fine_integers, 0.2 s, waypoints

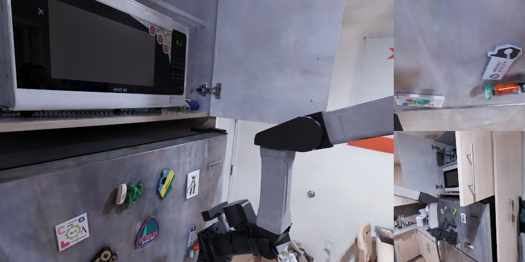R 487 -29 -409, 84 2 -55, -3 -100 -8, 40. Camera 179 420 69, 62 -77 -17, -77 -63 6
48707,-2913,-40898,-27145,962,-14615,3989

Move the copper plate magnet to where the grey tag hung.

51671,-7094,-34627,-25788,1126,-16116,2967
